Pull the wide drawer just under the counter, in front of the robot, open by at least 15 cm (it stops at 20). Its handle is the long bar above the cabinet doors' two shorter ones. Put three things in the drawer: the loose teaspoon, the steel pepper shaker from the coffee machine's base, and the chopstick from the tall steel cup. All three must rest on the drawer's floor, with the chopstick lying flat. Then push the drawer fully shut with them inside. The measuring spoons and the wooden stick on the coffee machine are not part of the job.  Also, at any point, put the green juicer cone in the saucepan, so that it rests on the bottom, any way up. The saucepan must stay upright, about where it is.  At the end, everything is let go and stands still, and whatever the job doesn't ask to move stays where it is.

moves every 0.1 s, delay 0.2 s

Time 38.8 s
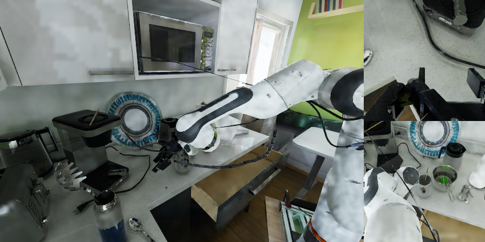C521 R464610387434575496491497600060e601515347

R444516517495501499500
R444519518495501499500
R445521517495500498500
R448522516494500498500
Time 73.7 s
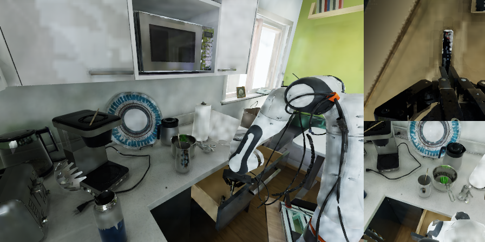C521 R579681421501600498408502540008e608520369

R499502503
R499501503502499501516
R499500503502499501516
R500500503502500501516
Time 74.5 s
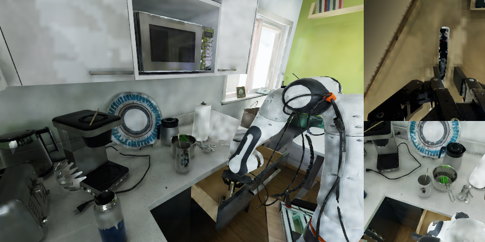C521 R578682423500600500408500540025e607521370

R502500498
R502499499
hold
hold
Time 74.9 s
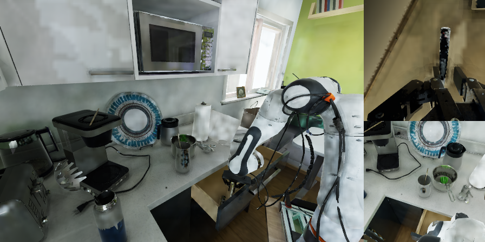C521 R578682422500600500408500539025e607521370

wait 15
R501491497
R503482493
R503469493
R503458494
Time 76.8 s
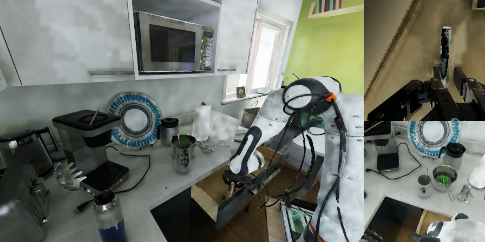C521 R579681422500600501408499540025e609520368

R502443495
R501432496
R499425495
R498422494501499498500
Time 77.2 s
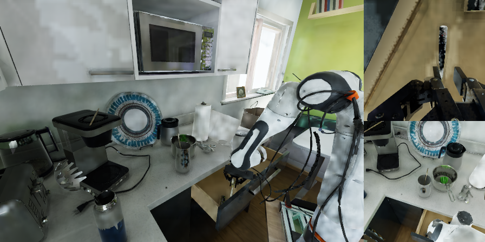C521 R579668422499600500408499540025e615514357

R486427493503496493500
R475433493505494488500
R461440495507494484525
R452446498510493482525
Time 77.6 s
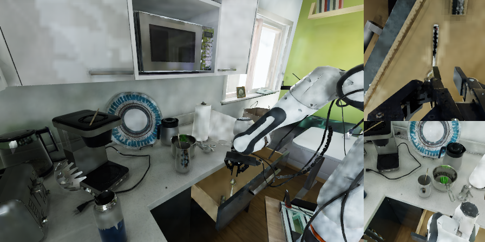C521 R576646421502600502407502536025e623510342

R449448503512493482522
R449449506514494483513
R450448509516494485500
R451447510518495486500
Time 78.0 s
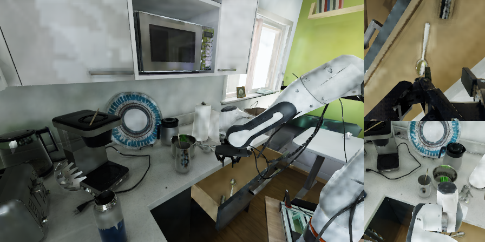C521 R562630418517598513405513528050e624509334

R451446509519495488500
R450446508520495489500
R448446507522495490500
R446447506523495491500
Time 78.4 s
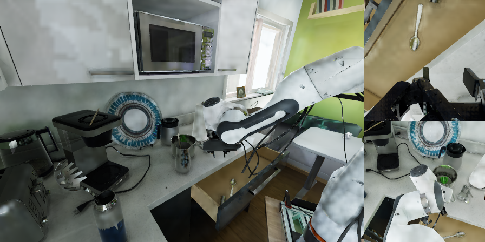C521 R549613419527591532405520523050e622509332

R443450505524494492500
R440453504524494492500
R439464505523494493500
R439475507521494495500
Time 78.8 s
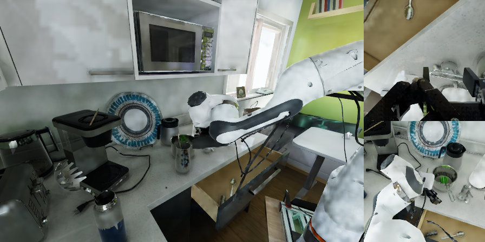C521 R536596418530578555405523520050e619510332

R445485508518495496500
R444494508518495497500
R442498506518495498500
R444501504517495498500
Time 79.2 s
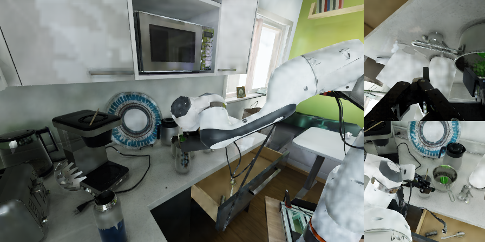C521 R523588418530563571405526517050e612511336

R443503500517495499500
R446504499517496499500
R449504498515496500500
R455504499513497501500
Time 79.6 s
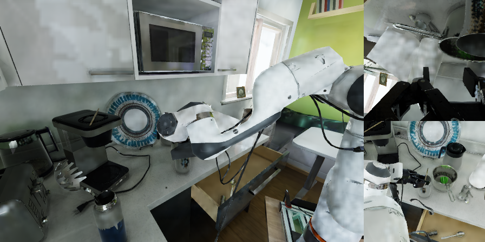C521 R510588417527549583405527514050e604514342

R463506505511498501500
R469506510509498502500
R474507513508499502500
R477506513507499502500
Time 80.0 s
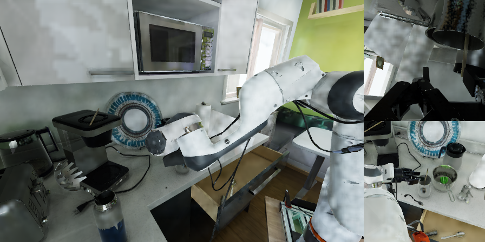C521 R502589417524540589405527514050e597517346

R479506511506499502500
R479506510506499502500
R480505509506499502500
R480505509507499502500
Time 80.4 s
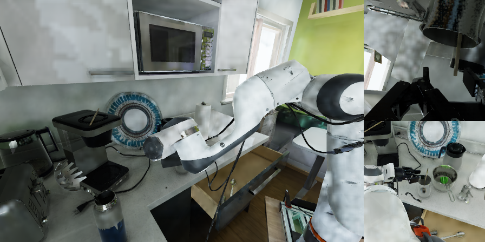C521 R499590420523536590405527513050e594519348

R482505507505499502500
R484505505504500503500
R486504503503500503500
R486502502503500503500
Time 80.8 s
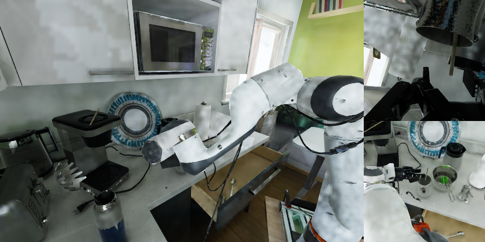C521 R498591421522533592405528513050e592520349

R487502502503500503500
R487502502503500503500
R489503502503500502500
R492503502
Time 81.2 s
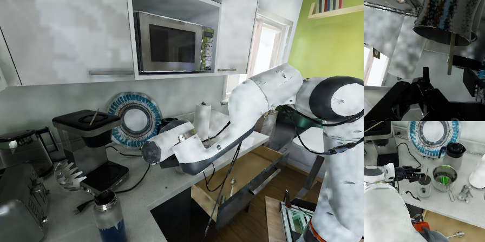C521 R496590422522532592404526513050e591521349

R495502502
R498500501
hold
R501498499
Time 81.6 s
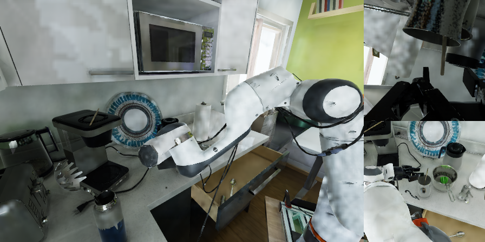C521 R494592422522531593404525514050e589522350

R502498499
R502499499
R502499499
R502499499
R502499499
R502499499
R502499499
R502499499
R502499499
R502499500
R502499500
R502500500
hold
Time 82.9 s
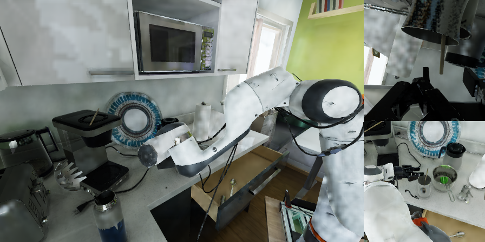C521 R494591422522531593404524514050e588522350

hold
hold
hold
hold
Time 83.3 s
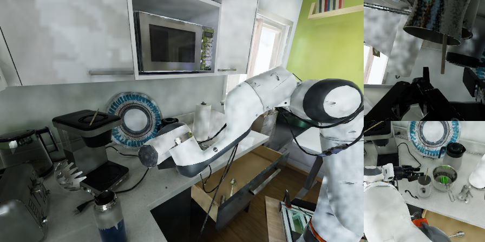C521 R494591422522530593404525514050e589522350

R502505510
R503510518
R505514527
R504515532
R501513527
R498511520
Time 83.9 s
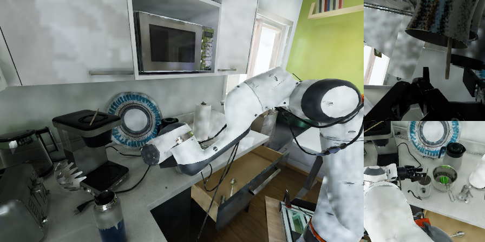C521 R497593428523530592405525515050e589522351

R495509512
R493508508
R493508506
R493508506
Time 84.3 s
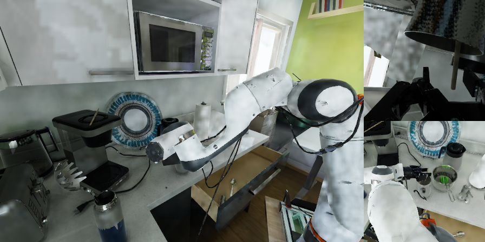C521 R499594432523530592405526516050e590522353

R493507506
R493507505
R492507504
R492507504
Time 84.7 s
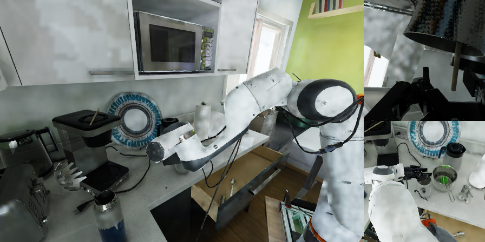C521 R499594433523530592405526515050e590522353

R492507504
R494506504
R495505503499499501460
R496502501499500501460
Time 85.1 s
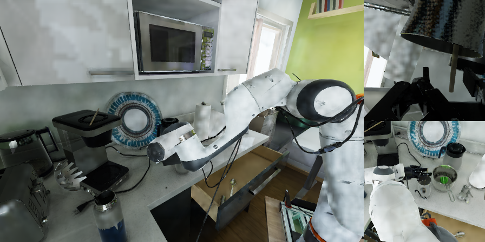C521 R498596434522530593404526514050e589522353

R497500500500500500460
R497499499500500500463
R498499499500500500472
R499499499500500500481
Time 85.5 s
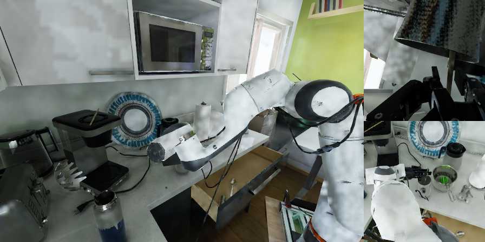C521 R497596434521531593404525513018e589523354

R500499499500500500491
R501499500500501500493
R501500500500501500493
R501500500500501500493
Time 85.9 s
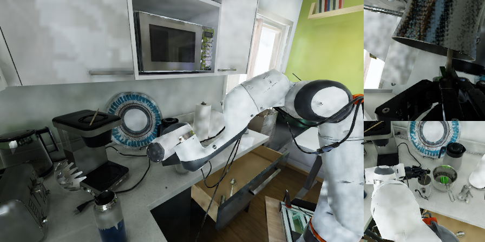C521 R497596434521531593404525513006e589523354

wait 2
R502500500
R502500500
R500493502
R499485504
R498470505
R498458505
R500442503
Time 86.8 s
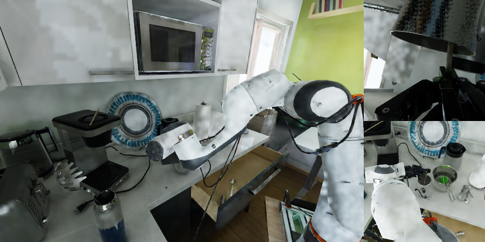C521 R496594435521531593404524514006e589523354

R502430500
R505424496498499498493
R507422493498499498493
R509424491498499498493
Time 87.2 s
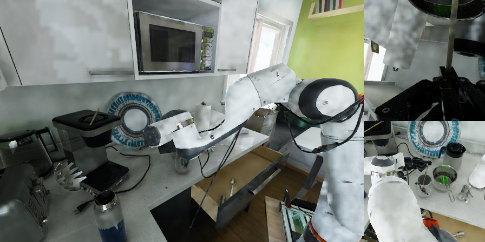C521 R494576437521529593404523515006e592521352

R509427491497500498493
R508451492497500498493
R506474494497500498493
R504493495498499498493
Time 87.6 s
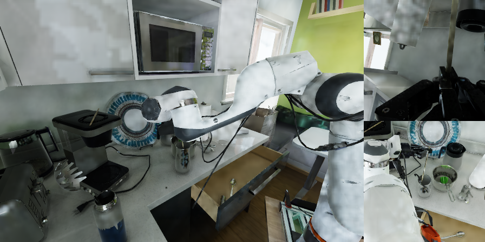C521 R495553436521530593404523515006e596517348

R503501496498499497493
R503502496498499498493
R503502496498499498493
R503501497
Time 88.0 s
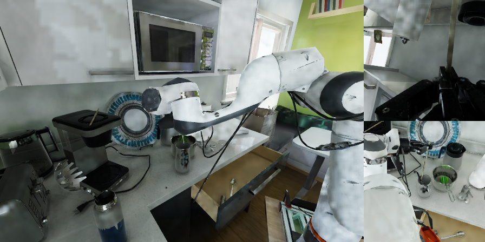C521 R496551436521530593404524514006e597517347

R503500497
R502499498
R502498498
R502498499
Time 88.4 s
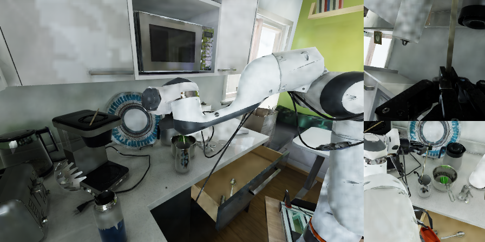C521 R496552435522531592404525514006e598517347

R501498499
hold
hold
R499501502
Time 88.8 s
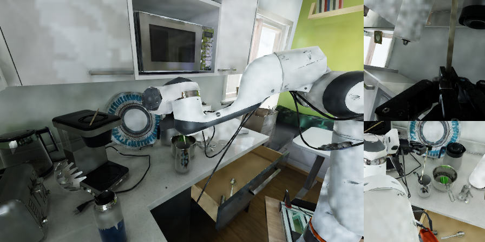C521 R497551434522531593404525514006e598516346

R499501502
hold
hold
hold
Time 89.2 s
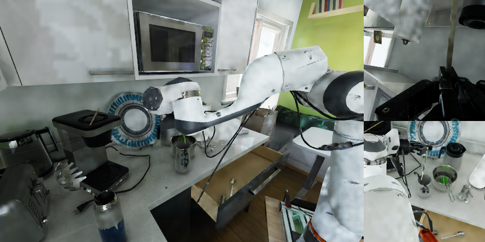C521 R497551435521531593404525513006e598516346

hold
R514503502496502501493
R529506504491503502493
R534506505490504502493
R540509507490504502493
